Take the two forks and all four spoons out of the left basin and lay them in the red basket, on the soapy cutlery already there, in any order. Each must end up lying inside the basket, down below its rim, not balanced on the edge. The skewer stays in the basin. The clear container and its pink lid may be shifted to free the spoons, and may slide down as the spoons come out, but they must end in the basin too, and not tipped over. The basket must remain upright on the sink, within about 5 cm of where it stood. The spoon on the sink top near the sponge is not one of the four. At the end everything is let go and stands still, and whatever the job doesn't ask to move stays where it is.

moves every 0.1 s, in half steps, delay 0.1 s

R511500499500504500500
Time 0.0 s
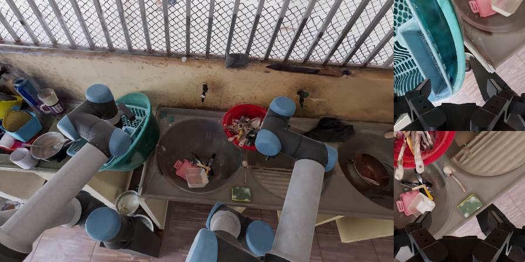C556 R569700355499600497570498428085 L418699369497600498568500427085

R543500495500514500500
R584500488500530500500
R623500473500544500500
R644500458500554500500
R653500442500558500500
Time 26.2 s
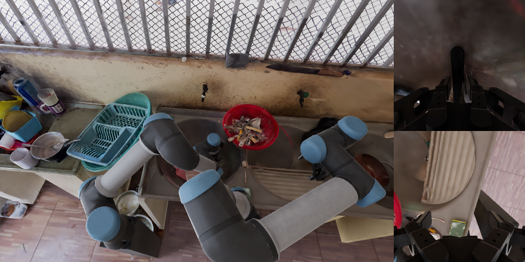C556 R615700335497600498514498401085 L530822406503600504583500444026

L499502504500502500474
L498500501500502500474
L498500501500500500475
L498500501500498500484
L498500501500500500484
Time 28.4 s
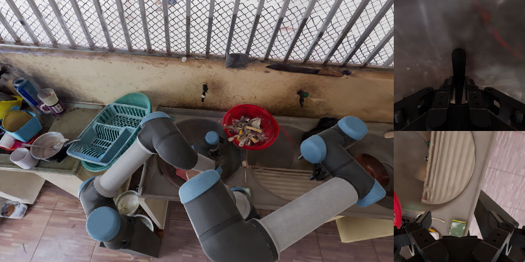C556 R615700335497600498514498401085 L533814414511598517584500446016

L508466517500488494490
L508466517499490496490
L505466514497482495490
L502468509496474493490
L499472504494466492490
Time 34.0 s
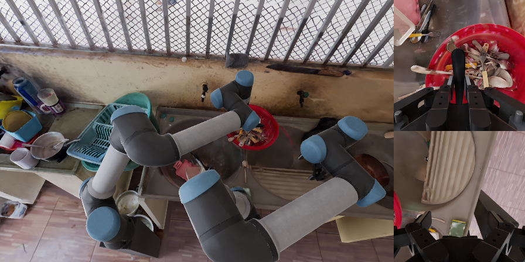C556 R615700335497600498514498401085 L562722419510599502540494592016

L562604577492450506490
L551600566494456507490
L535590553495462505490
L523572537495470505490
L512548524497482503490
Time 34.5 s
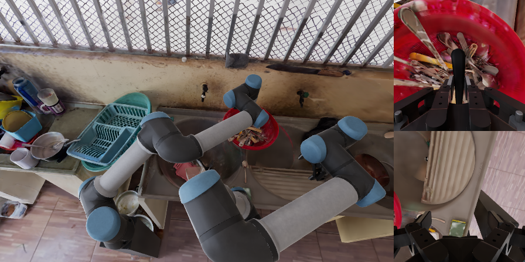C556 R615700335497600498514498401085 L574742433506600500507499600016

L506524510499492502490
L499510504
L498506501
L499504502
hold
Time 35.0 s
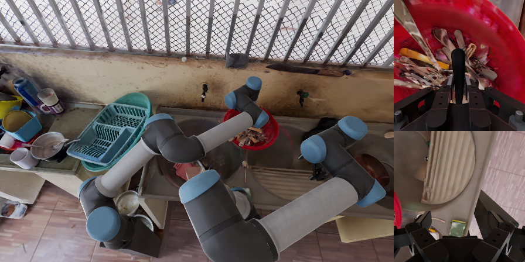C556 R615700335497600498514498401085 L574745434505600500504500600016

L500504500
L498504499
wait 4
L500510500
L500520500
L500520500
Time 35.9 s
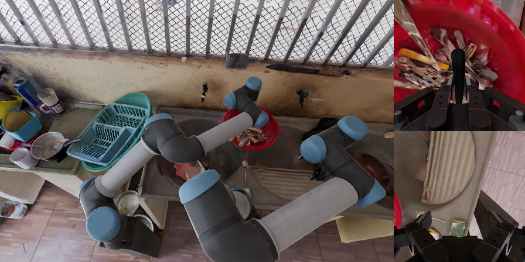C556 R615700335497600498514498401085 L574746434505600500504500600016

L500520500
L500522500
L500526500
L500524500
L498524499
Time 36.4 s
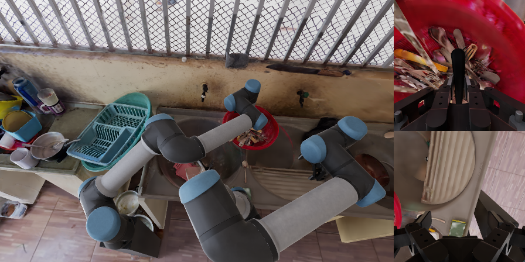C556 R615700335497600498514498401085 L574750434506600500504499600016

L498518499
L498516499
L500512500
L498512499
L498510499
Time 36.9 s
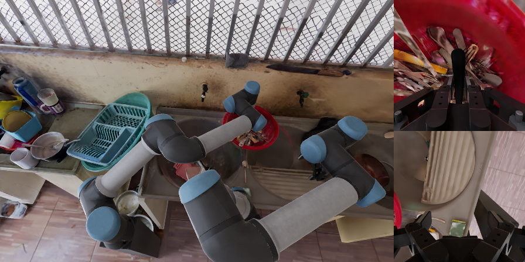C556 R615700335497600498514498401085 L574752434506600500504500600016

L498508499498500501514
L500502500500500500510
L500500500500500500510
hold
L502488499
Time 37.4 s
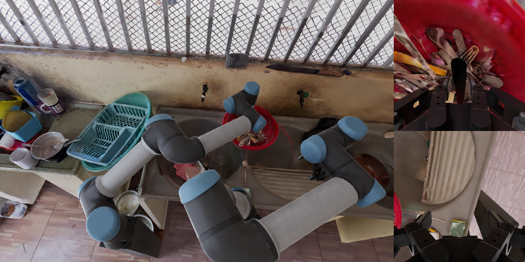C556 R615700335497600498514498401085 L574753435505600500504500600026

L501484498
L500476500
L500468500
L502470501
L502480501
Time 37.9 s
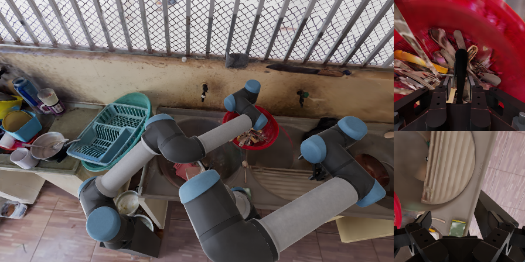C556 R615700335497600498514498401085 L574749434505600500504500600026

L502490501
L502492499
L502492499
L502494501
hold
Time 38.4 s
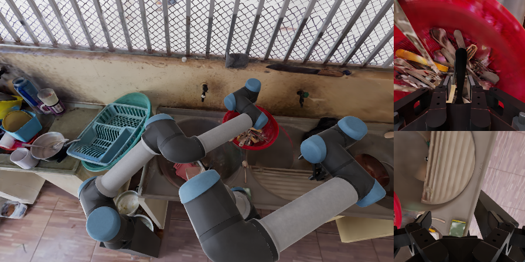C556 R615700335497600498514498401085 L574748434505600500504500600026

hold
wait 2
L498498499500502500500
L494490498499506498500
L486480498500512494500
L478468498501518490500
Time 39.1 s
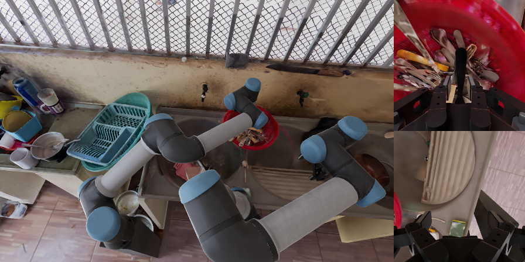C556 R615700335497600498514498401085 L573746434507600499507500600026

L468460497502524486500
L458450495504530485500
L447444490505534483500
L438440483508538479500
L429436479508542477500
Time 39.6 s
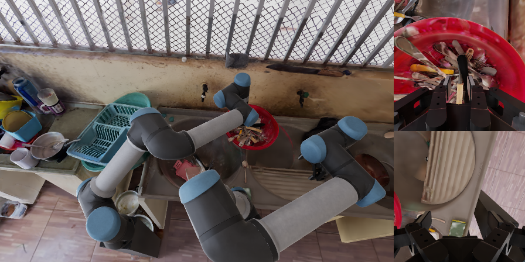C556 R615700335497600498514498401085 L564735432519598499530495595026

L419434470513546476500
L409438463515546477500
L401440452519546474500
L396446447521548475500
L393452438523548475500
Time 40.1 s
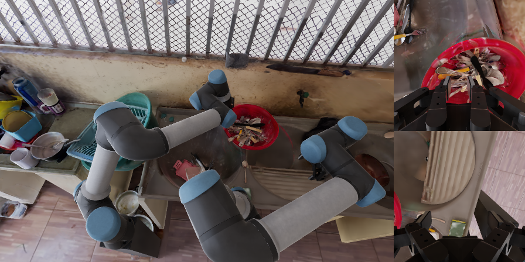C556 R615700335497600498514498401085 L544721423538593501559475577026

L390458433525546478500
L389466426525544478500
L392470425527542478500
L398478425528538481500
L406484427528534483500
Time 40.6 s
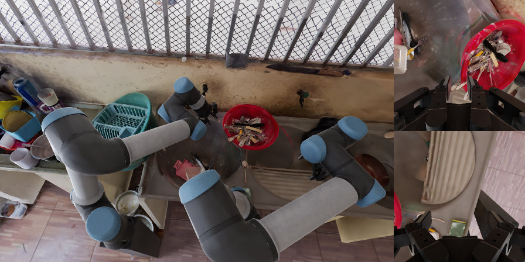C556 R615700335497600498514498401085 L519713406554584503574451545026

L415492431525530486500
L426496438522526487500
L439498448517522490500
L455500461515516492500
L471500476507510496500
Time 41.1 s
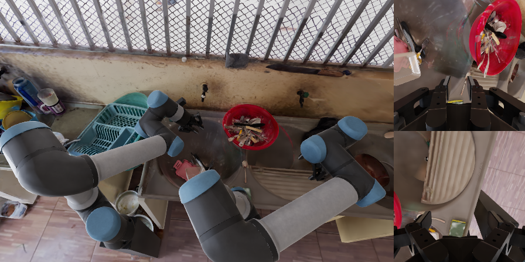C556 R615700335497600498514498401085 L504712393563578504576438520026

L486502490
L496502499
hold
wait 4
L505514504499502502500
L522546512499506510500
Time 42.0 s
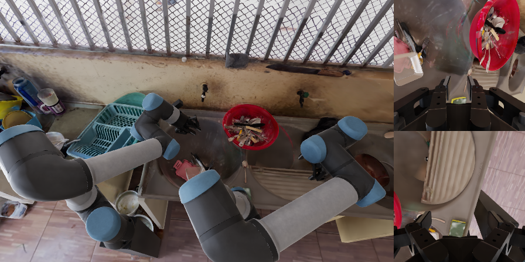C556 R615700335497600498514498401085 L502712392563577504576437518026

L545592525499514520500
L568642533500522531500
L579686530498530539500
L581722522496536545500
L576748508495542548500
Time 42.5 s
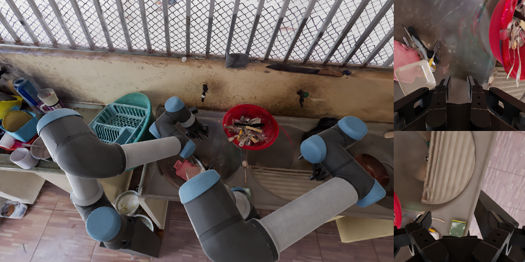C556 R615700335497600498514498401085 L516745398542590493591458504026

L562762494493546548500
L545762479492548545500
L525744469491544541500
L511712466492540535500
L500666469495532528500
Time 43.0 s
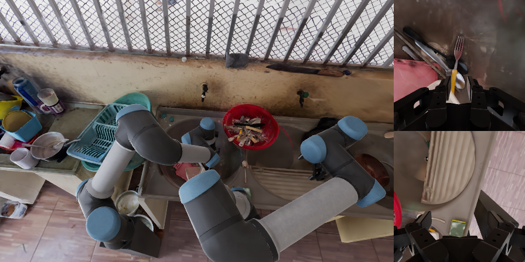C556 R615700335497600498514498401085 L525802393504598479596490472026

L498604479495520517500
L499546489498508508500
L501512496
hold
hold
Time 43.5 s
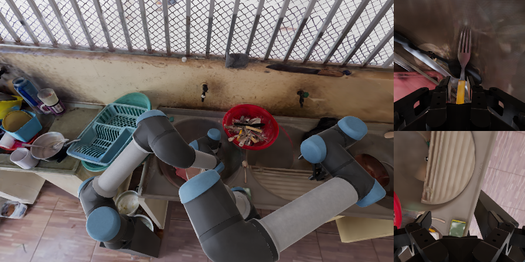C556 R615700335497600498514498401085 L525815391495597477593496464026

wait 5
L501508496501502498500
L502514494499504498500
L502520492497504495500
L503522490497504495500
L502524492
L502524492
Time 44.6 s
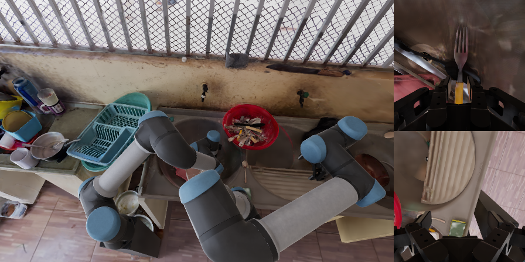C556 R615700335497600498514498401085 L525819389497597477592493462026

L499520496
L501516496
L501510498
L501508498
L501504498500500500474
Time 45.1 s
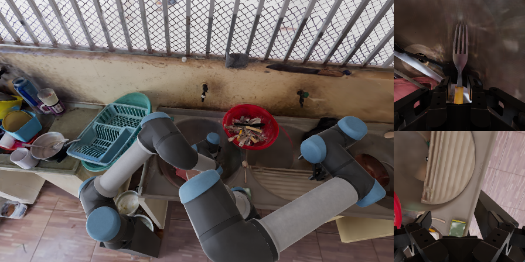C556 R615700335497600498514498401085 L525823388497597477592493462026

L501502498500500500474
L500500500500500500475
L500500500500500500488
L500500500500500500488
L500500500500500500488
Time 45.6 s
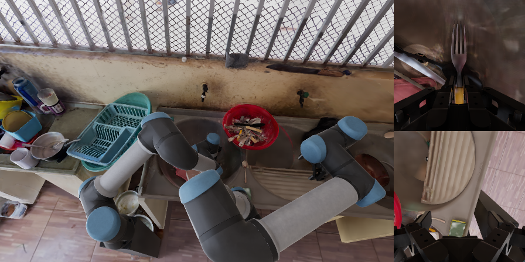C556 R615700335497600498514498401085 L525823388497597477592494462012

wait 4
L501498504
L504498509502500499490
L507496519505500497490
L510494525507500496490
L509492529507500496490
L509492529507500496490
L511492530507498496490
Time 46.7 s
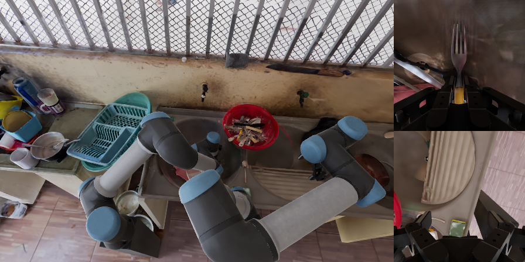C556 R615700335497600498514498401085 L527822393499598481592493461012

L511490528507498496490
L511490528507496496490
L511488528507496496490
L509490521505496497490
L509488521505498497490
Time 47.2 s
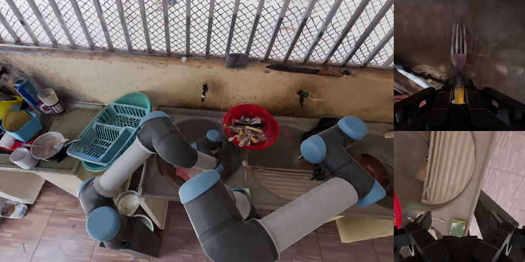C556 R615700335497600498514498401085 L529820398502599486593493463012

L510484524505496495490
L514478526506490491490
L515472523505484489490
L514468518503482488490
L512466516503480488490
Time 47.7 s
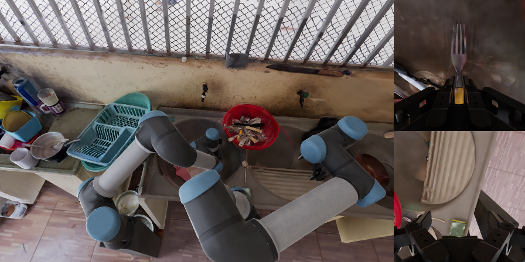C556 R615700335497600498514498401085 L531817402508599489595489470013

L511466513503480488490
L511466511503480488490
L506476508502488492490
L503486505501494496490
L501492502
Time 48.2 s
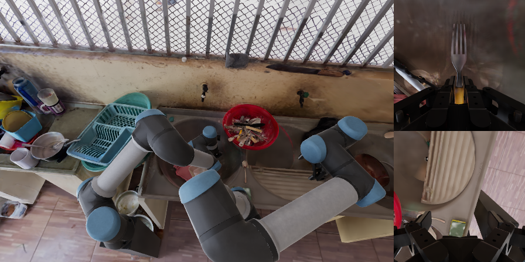C556 R615700335497600498514498401085 L533812404516598492597483481013

L501492502
L501492502
L501492502
L501494502
hold
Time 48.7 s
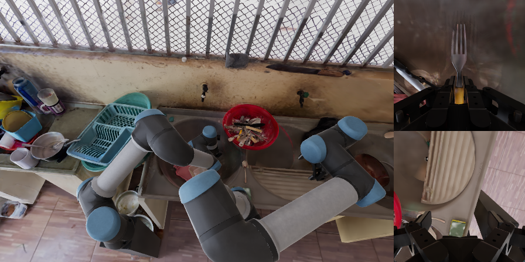C556 R615700335497600498514498401085 L533812404516598493597483481013

hold
hold
L498482499498496499490
L489436495494482500490
L474374489485462500490
L458322478479446501490
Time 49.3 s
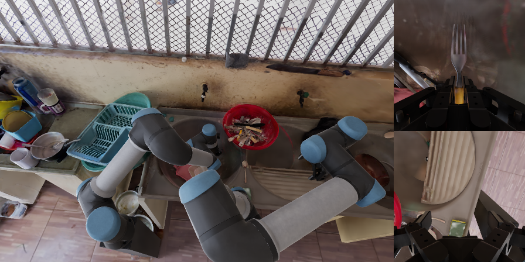C556 R615700335497600498514498401085 L531801403517598491598482492013

L442296468475436501490
L429294456472436503490
L423312448474438505490
L433352451478450504490
L454406465487466503490
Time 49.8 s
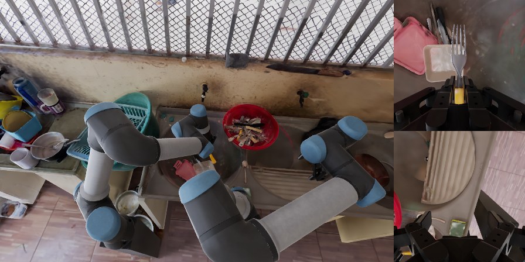C556 R615700335497600498514498401085 L516758394521596480590488542013

L478460484494486500490
L493492496
hold
hold
hold
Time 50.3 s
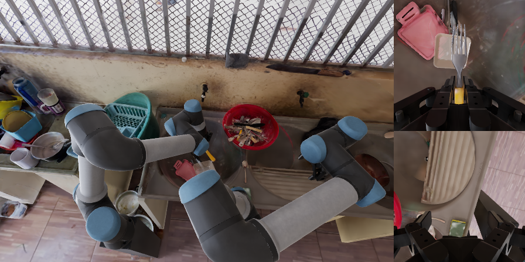C556 R615700335497600498514498401085 L513752392523595479587489547013

L535456499505498504490
L608344490519492505490
L664232468532486505490
L619294468524490502490
L572352466516494500490
L525444484
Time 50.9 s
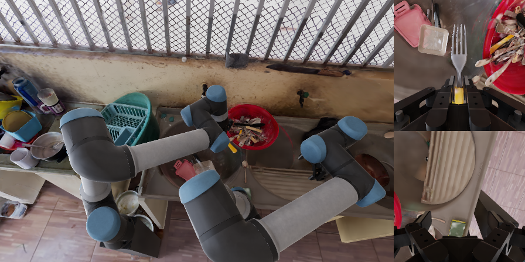C556 R615700335497600498514498401085 L535717387520598495585485551013

L522454489
hold
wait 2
L507500504498496499490
L525502521498488499490
L550506545496476501490
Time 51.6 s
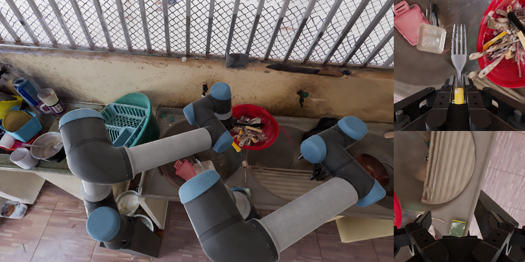C556 R615700335497600498514498401085 L539711387521598497583484553013

L575516568493466502490
L590526587491456504490
L599540600491448504490
L602552611491442504490
L600570614489438503490
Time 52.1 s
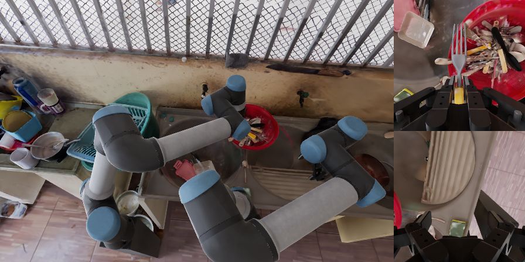C556 R615700335497600498514498401085 L559717406520598498560489579013

L591582614489438503490
L579590606489440503490
L564592598491444504490
L550590584491448504490
L535582570493456504490
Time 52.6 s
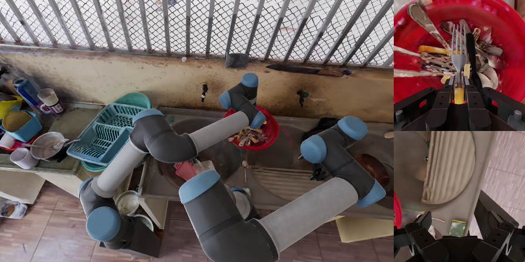C556 R615700335497600498514498401085 L577735429519598500518497598013

L523566552493466502490
L512544532496478501490
L503522513498490501490
L499510504
L498506501
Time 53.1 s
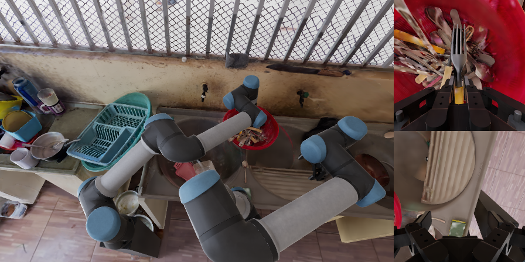C556 R615700335497600498514498401085 L581744436517598500502500600013

L499506502
L499504502
L499504502
L498504499
hold
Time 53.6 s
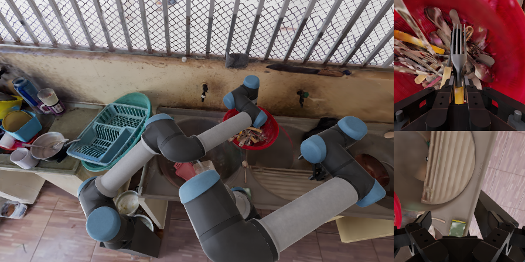C556 R615700335497600498514498401085 L581744436517599499502500600013

hold
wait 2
L500508500
L500518500
L500520500
L500522500
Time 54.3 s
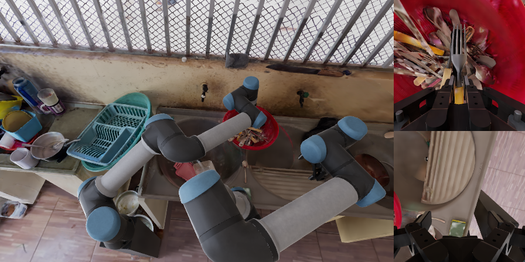C556 R615700335497600498514498401085 L581747436517598499502500600013

L500522500
L500524500
L498524499
L498524499
L498518499
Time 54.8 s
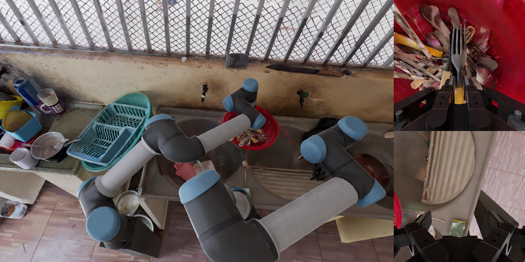C556 R615700335497600498514498401085 L581750436517598500502500600013

L500514500
L500514500
L500514500
L498510499
L498508499500500500514
